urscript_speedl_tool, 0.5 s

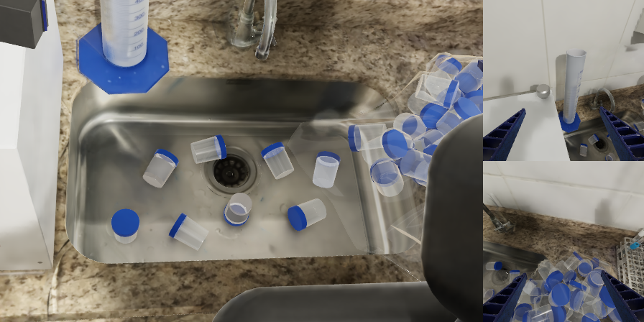R 485 573 484, -28 59 76, 94 -1 35, 103. L -146 323 325, 17 24 96, 98 -3 -17, 103. Camera 954, 15 88 44, 99 -17 0

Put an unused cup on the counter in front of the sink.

speedl(in_tool([-0.021, -0.147, 0.012, 0.12, -0.28, -0.10]), a=5) # right
rq_move(92) # right
speedl(in_tool([0.000, 0.000, 0.000, 0.00, 0.00, 0.00]), a=5) # left
rq_move(0) # left
